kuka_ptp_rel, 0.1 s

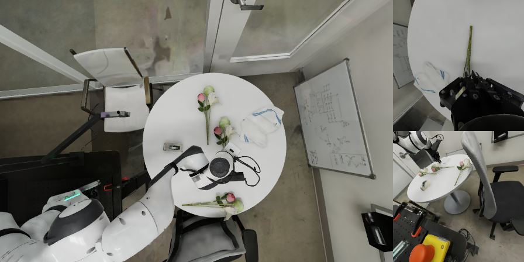R joints 6 68 12 -67 -25 147 -64, 783 200 97, 26 1 -96, -96 -5 -26, 13. Camera 622 292 961, 0 7 -100, 100 -8 0

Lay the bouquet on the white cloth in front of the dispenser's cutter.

PTP_REL {A1 0.47, A2 1.10, A3 -0.48, A4 0.40, A5 -0.98, A6 2.35, A7 1.05}
GRIP(45.2)
